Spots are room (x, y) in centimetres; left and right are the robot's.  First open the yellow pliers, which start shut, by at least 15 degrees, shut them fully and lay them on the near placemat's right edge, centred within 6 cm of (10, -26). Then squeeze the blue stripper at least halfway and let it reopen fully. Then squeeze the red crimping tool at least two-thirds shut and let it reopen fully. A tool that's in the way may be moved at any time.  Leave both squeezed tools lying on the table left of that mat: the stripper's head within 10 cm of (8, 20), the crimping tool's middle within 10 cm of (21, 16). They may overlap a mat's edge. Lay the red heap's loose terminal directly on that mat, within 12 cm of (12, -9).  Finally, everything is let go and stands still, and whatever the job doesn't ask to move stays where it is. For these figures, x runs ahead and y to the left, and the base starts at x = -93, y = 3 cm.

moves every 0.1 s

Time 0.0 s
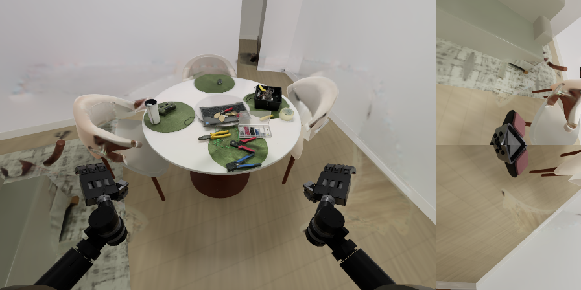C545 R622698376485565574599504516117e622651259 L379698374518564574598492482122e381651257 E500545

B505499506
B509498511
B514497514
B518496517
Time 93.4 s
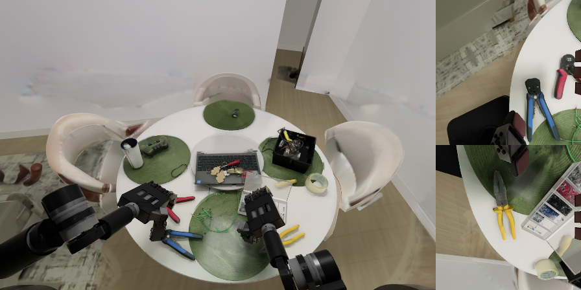C545 R542706334453585524572521566110e570645215 L444684326562577486550447432117e360639283 E500545

R466512494501521495496e467489532
R475503506506520491500e488504550
R488495513508515492500e498507543
R496493513506505495500e504507526
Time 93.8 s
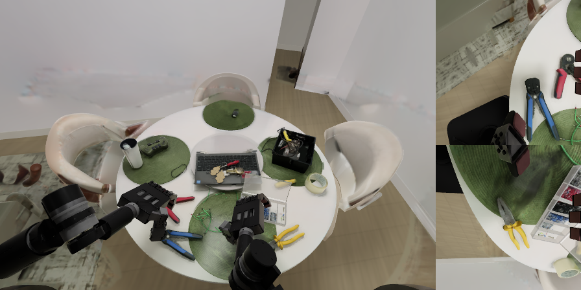C545 R534709333465587535585515550106e563643226 L443684326562577486550447432117e360639283 E500545

R499500504
hold
hold
hold
R503499497
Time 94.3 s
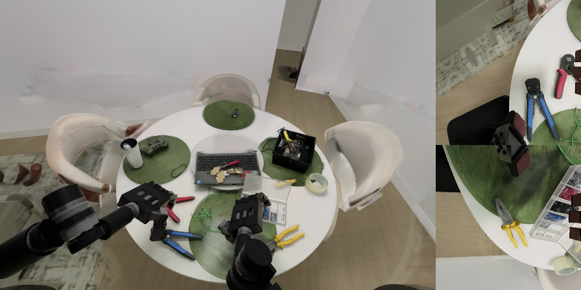C545 R534709334466587536586513550106e564645228 L444684326562577486550447432117e360639283 E500545

R505498494
R510498486500499500500e519511488
R514498479e526514482
R517500476
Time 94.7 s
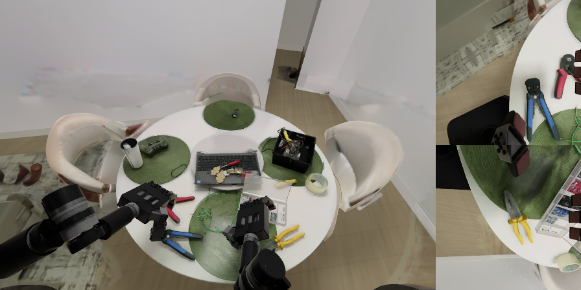C545 R538708327465587536585513551106e571648222 L444684326562577486550447432117e360639283 E500545

R518503473500499500500
R512508480
R507511487e519509499
R504511495e517510509
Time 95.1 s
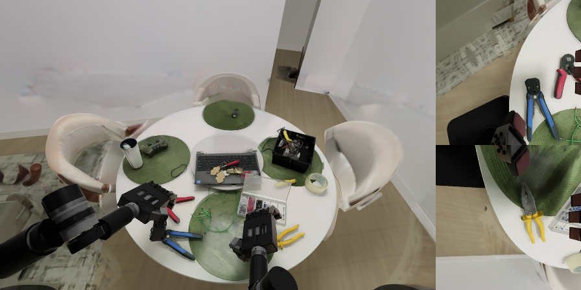C545 R543711320465587535585514551106e577650217 L444684326562577486550447432117e360639283 E500545

R502510502
R501508503
R501505504
R501502506e507505511
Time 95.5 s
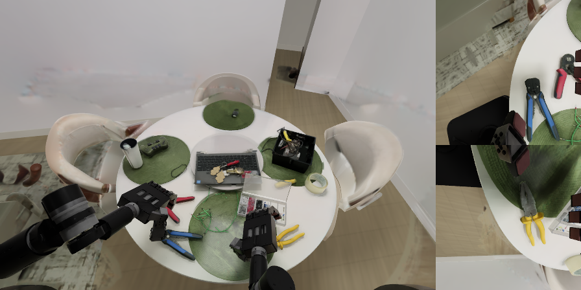C545 R543714321465587535585513551106e579652220 L444684326562577486550447432117e360639283 E500545

R502500507e509506513
R502499508
R502500507
R502501506
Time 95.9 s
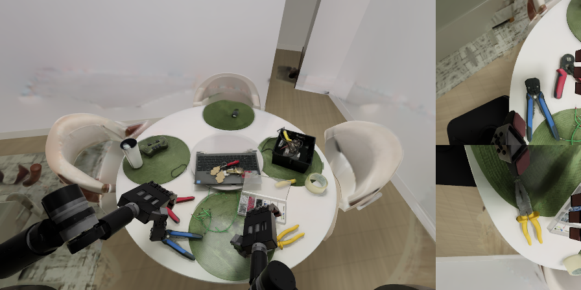C545 R544714324465587535585513552106e582653224 L443684326562577486550447432117e360639283 E500545

R502501506
R501500505e507504511
R501500504e508504511
R501500503
